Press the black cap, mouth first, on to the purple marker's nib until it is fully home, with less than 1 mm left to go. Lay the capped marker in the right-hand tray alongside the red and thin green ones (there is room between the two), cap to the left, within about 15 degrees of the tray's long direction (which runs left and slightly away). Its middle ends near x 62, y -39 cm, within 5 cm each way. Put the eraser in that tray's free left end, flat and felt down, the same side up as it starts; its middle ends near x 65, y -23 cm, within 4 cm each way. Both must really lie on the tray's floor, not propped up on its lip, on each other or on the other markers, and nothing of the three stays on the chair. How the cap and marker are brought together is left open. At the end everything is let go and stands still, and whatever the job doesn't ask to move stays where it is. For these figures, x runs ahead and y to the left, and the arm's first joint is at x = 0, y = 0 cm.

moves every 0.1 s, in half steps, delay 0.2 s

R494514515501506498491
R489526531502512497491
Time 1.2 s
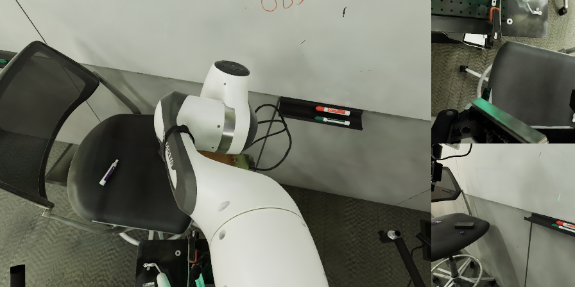C563 R487685320475593473403474499085e517584225

R478544553506524495493
R469558566506534492500
R470554557505532493500
R469556559506538492500
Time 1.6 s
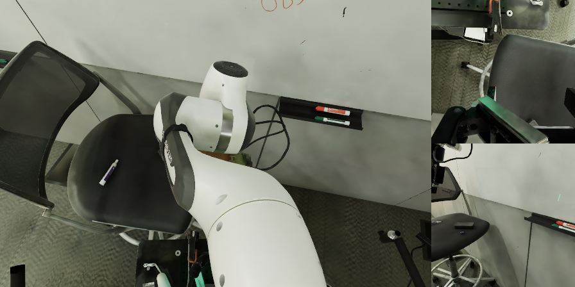C563 R486688324475594477403476504076e517584228

R470556565507544490500
R470556569508550488500
R469558571506552487500
R470558569505554486500
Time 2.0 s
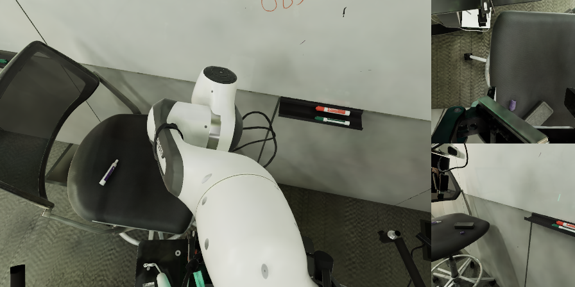C563 R483697333477596485404480521076e515583235

R471558570505554486500
R473558571503554485500
R476556573504552483500
R476556578502552482500
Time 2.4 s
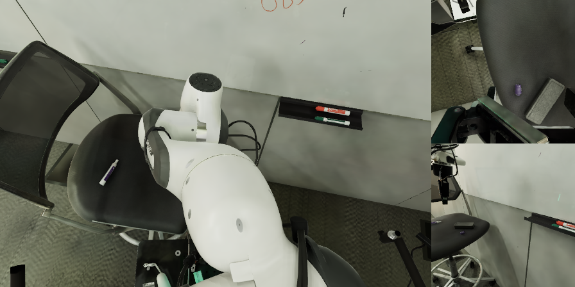C563 R478705342480598494412485544076e512583244

R476556581502552482500
R473558586500552483500
R471562589499552484500
R477546569500538490500
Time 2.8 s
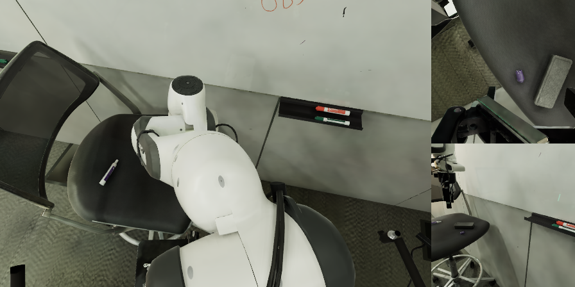C563 R475712350487599499423491563076e510584253

R475548572500536490500
R472548573500534490500
R470544572500534490500
R470544569498526492500
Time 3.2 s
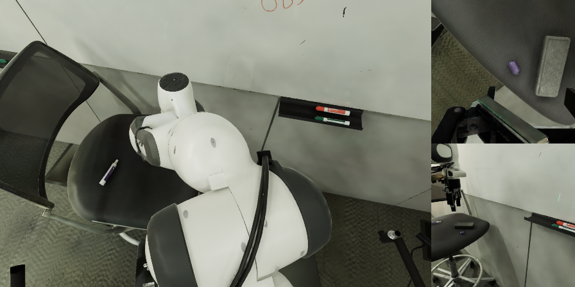C563 R472720360495600500439497579076e508588267

R474540562499518494500
R482534558499512494500
R488528550499510494500
R491522542501508496500
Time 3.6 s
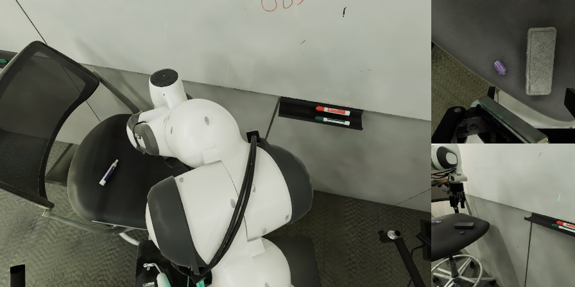C563 R468726368498600500449499586076e506593277

R493516532499506497500
R494512527499506497500
R495510525
R495510525
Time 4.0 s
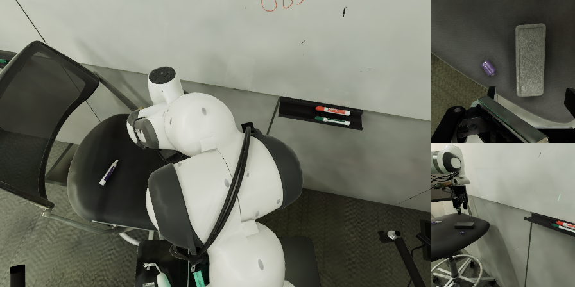C563 R466730373498600500451499587076e505596283

R495510525
R498508521
R500504517
R502502511
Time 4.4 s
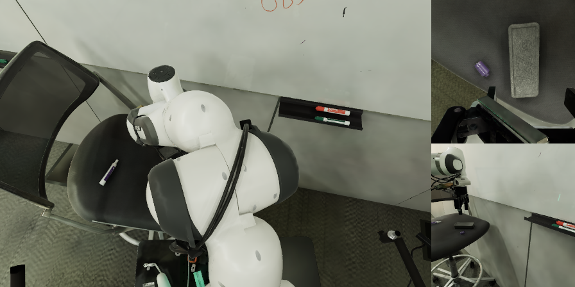C563 R465731375498600500452499588076e504598285

R503500509
R503498507
R503498507
R501498506
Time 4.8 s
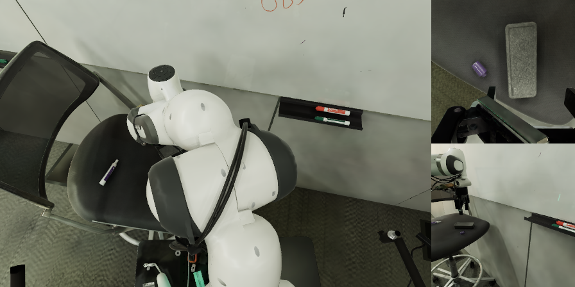C563 R465732376498600500452499588076e504599286

hold
hold
hold
hold
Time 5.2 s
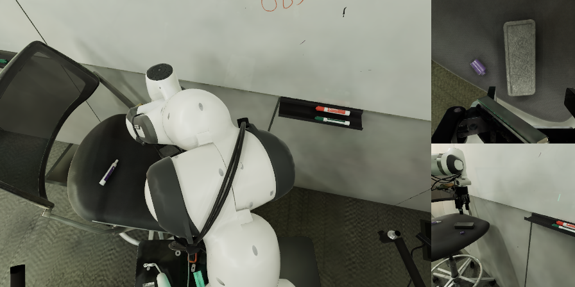C563 R465732377499600500453500588076e503599286

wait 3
R495518497502496501500
R490536493503492502500
R483564493505486506500
R478582493509484508500
R480586491508482510500
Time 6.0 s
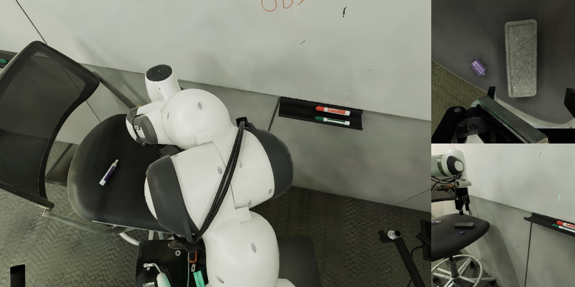C563 R465733377500600500452500588076e503600287

R487564491507484507500
R492550494505488506500
R494540498505492503500
R496534499505494503500
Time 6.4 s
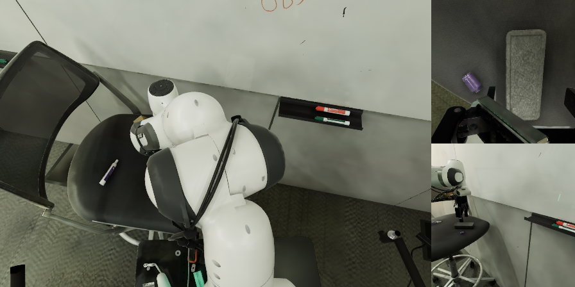C563 R462746375497600502447497585076e502604293

R497532501505496503500
R499528502505496503500
R501524503503496502500
R499520504503496502500
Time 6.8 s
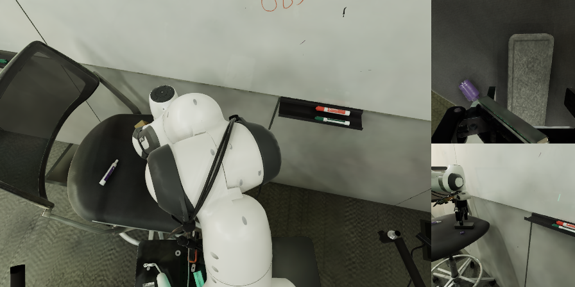C563 R462751375497600502446497584076e501607295

R498518506505496503500
R497518508505496503500
R497518508505496503500
R497514508503496502500
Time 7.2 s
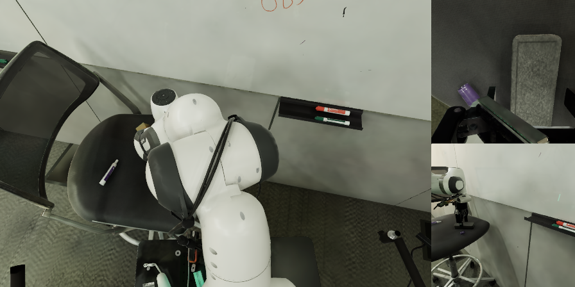C563 R462754374497600501446497584076e501608297

R497508508503496502500
R497504508505496503500
R497500508505496503500
R498500506506496502500
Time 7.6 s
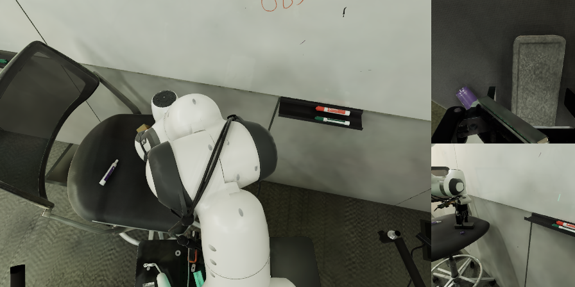C563 R462756374496600501446497584076e500610298

R498500506503496502500
hold
hold
hold
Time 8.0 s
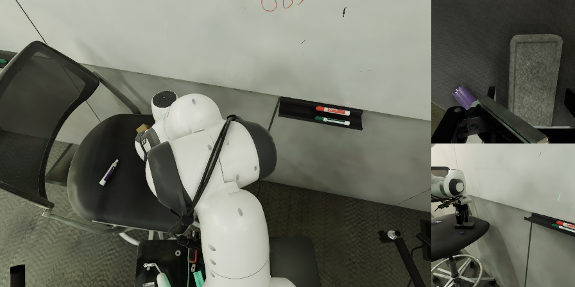C563 R461756375496600503446496584076e500610298

hold
R501500498502500501460
R499500497500502500460
R501500496500502500460
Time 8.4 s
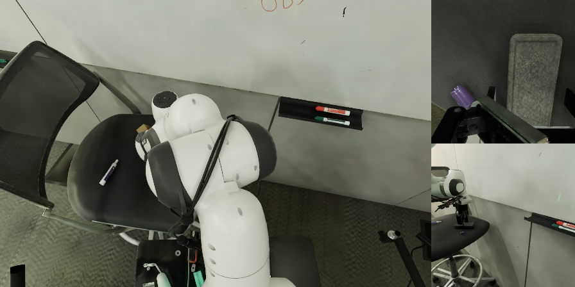C563 R461756375496600503444495583076e500610298

R501498496500502500460
R499498497500502500460
R499498497500502500460
R499498497500502500460
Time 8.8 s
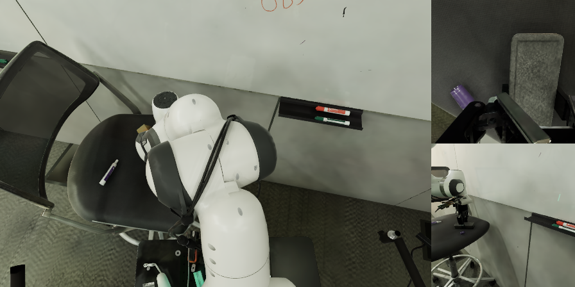C563 R462756375496600504444495583048e500610298

R499498497500502500460
R499498497500502500460
hold
hold
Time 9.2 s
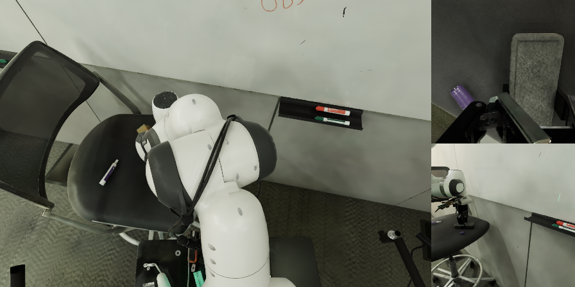C563 R462756375495600504444494583047e500610298

hold
hold
hold
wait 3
R499476497
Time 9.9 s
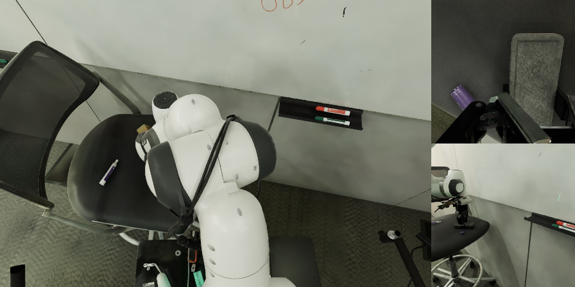C563 R461756375495600504445494583047e500610298

R501454498
R509414501498486499490
R518380502495474497490
R540372506492460494490
R560376507492450494490
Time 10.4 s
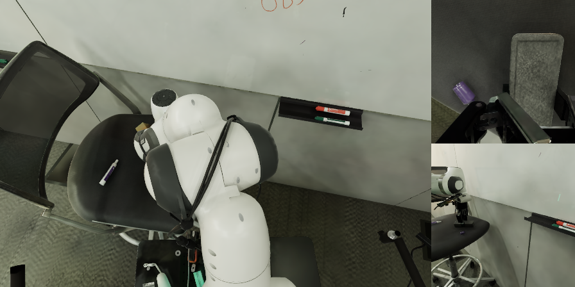C563 R462751376496600504444494582047e501607295

R577400512492444494490
R584422516490442493490
R582440518490442493490
R579448520490442493490
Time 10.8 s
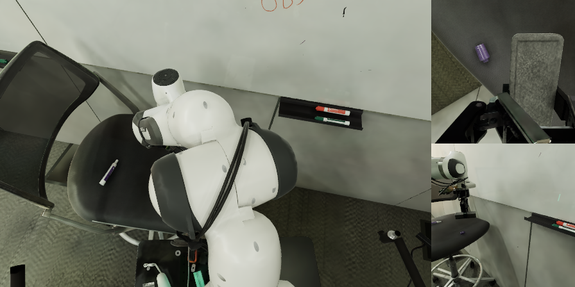C563 R468735377499600501429498571047e504600288

R575454522493440493490
R575454525494440491490
R577456526495438489490
R578456527496438488490
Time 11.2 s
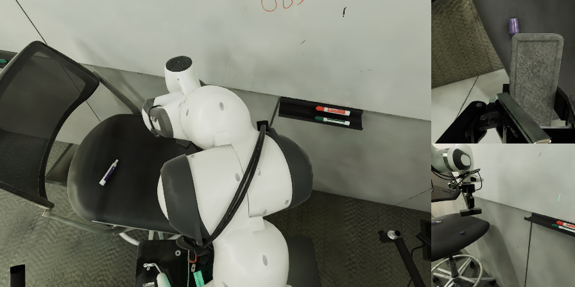C563 R481727378502600497411503546047e509597284

R578458527496438488490
R578458527497440486490
R578460527497440486490
R581460527497440486490
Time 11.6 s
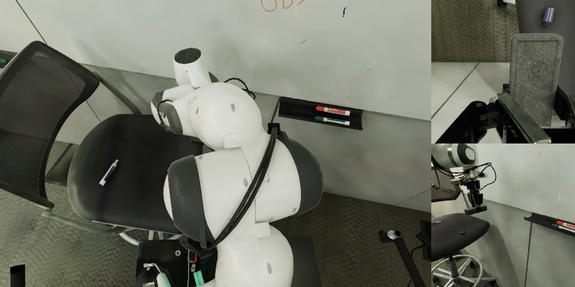C563 R491723380508600498402508520047e511596282

R581460527499438487490
R584460526500438486490
R583460523500440486490
R585462522502440487490
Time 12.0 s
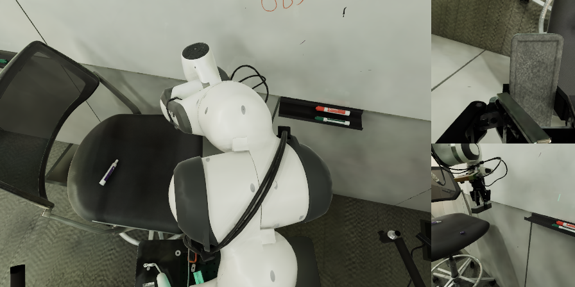C563 R501718383513599500401513492047e513594281

R584466519505440486490
R586468520506438487490
R587468518506438487490
R588468517506438487490
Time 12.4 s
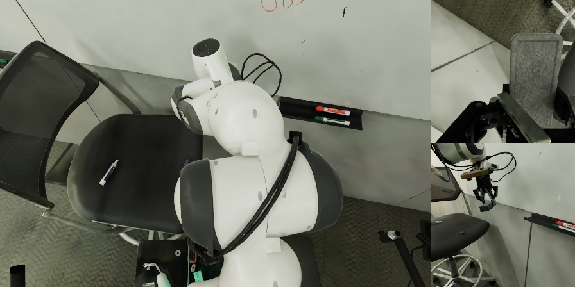C563 R512714385517598505408518466047e515593278

R591468516508440488490
R594468516509440487490
R595470514511438488490
R596470512511438488490
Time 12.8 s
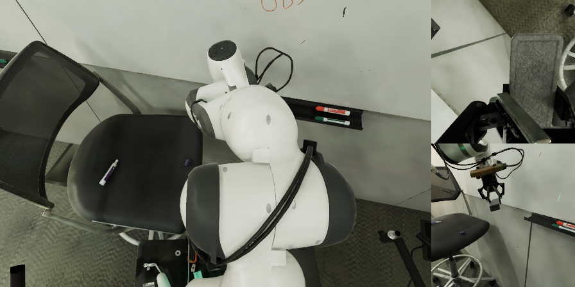C563 R523711387518597513421522442047e518591274

R598474509511438488490
R599474507510440490490
R601478504510442492490
R603480505510442492490
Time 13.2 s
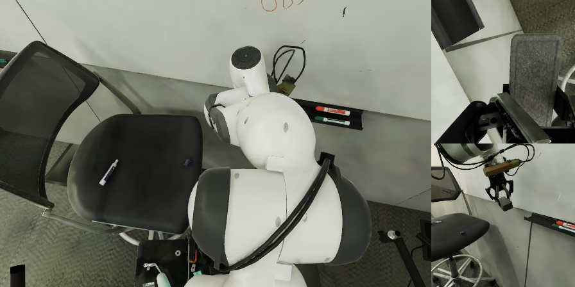C563 R536708389517596523442529424047e520590271

R580484504509456494490
R580486504507460493490
R581488502508458496490
R580486504508460496490
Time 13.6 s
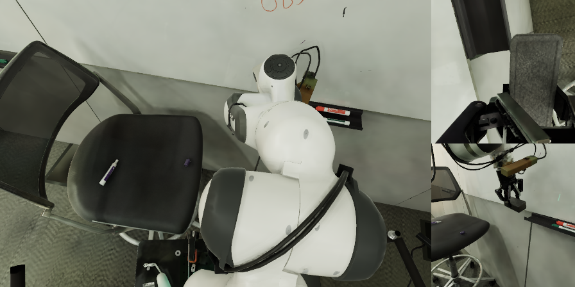C563 R550707388513594530462533414047e523589269

R581488505508468496490
R571490505505478496490
R556492510505484496490
R546494514502488497490
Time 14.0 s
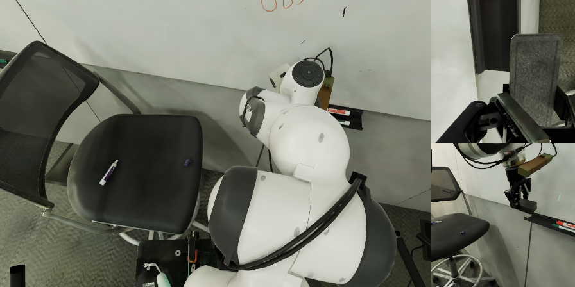C563 R560706387508594534475535410047e526589268

R538494519504490498490
R533494523504492498490
R530494523503492499490
R532496524503492499490
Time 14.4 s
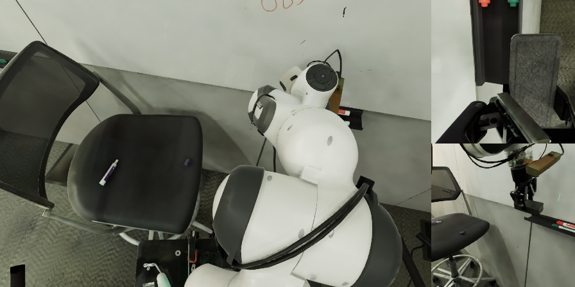C563 R567706385508593535479536409047e527589268

R532496524503494499490
R532498524501494498490
R529500525501494498490
R522500525501494498490
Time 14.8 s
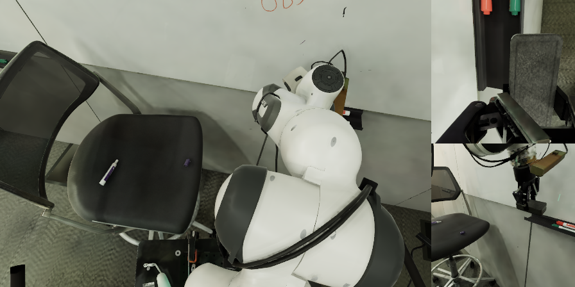C563 R571705385508593536479537409047e528589267

R519500525501492498490
R516500526501492498490
R515500525501494498490
R515500525501494498490
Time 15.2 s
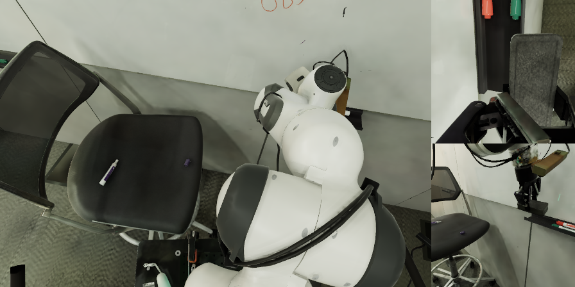C563 R572705385508593536479537409047e528589268

R515498525501494498490
R514500522
R511502515
R504502508
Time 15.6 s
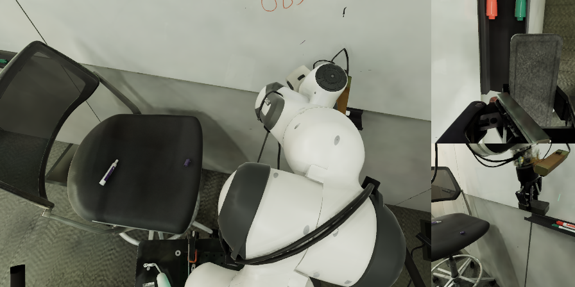C563 R573705386508593536481537409047e529590268

hold
hold
R496498495
R499498494
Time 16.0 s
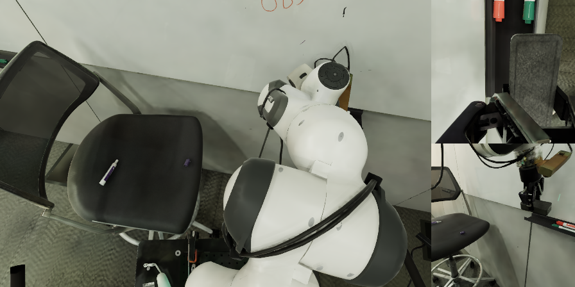C563 R574705389508593537482538409047e530591270

R500498493
R502496494
R502496494
R501496496
R501496496
R501496496
R495506514
R491516535
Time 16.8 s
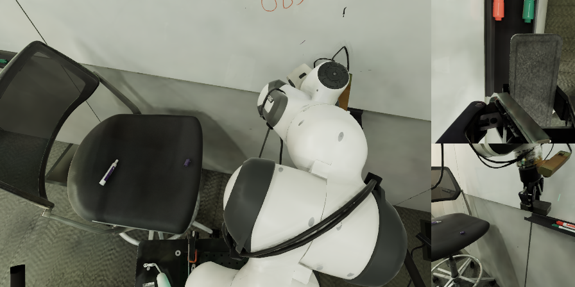C563 R574705388508593536482537409047e530591270

R485534553
R484550566
R487558569
R494552559
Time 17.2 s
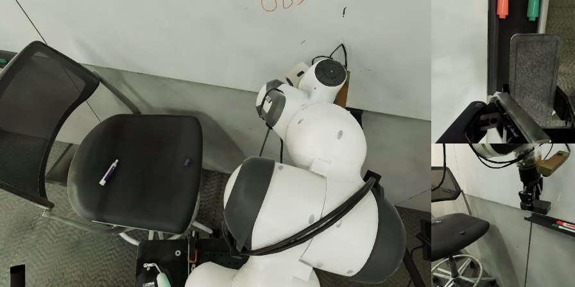C563 R573706391508593536484537409047e531592272

R502550547
R506546538
R506542531504504501490
R504540527504504501490
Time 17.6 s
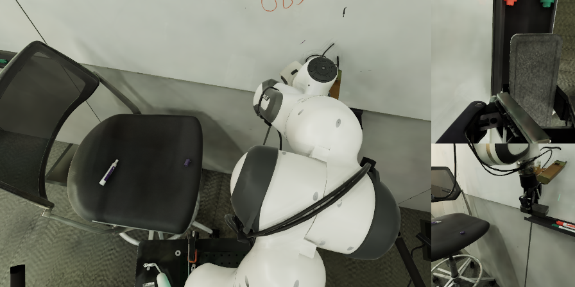C563 R571712396507594535484535408047e533595278

R503536524504504501490
R503528524506504499490
R504528522506504499490
R503528521
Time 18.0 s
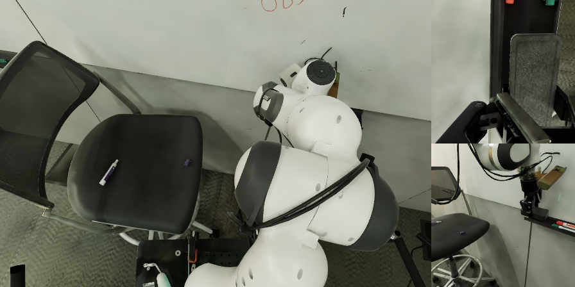C563 R571716397506594535483535408047e535597280

R503530521
R502526518
R500524517
R501522516
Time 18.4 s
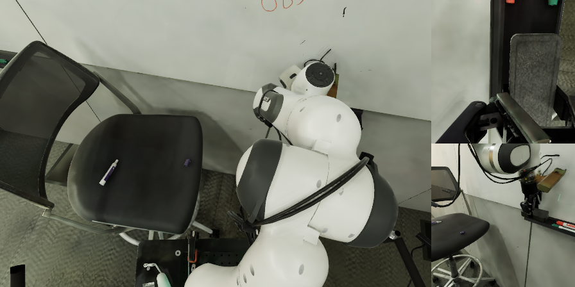C563 R571718398507593535483536408047e536598281

R500520514
R501518513
R501518513
R501516513503502499517
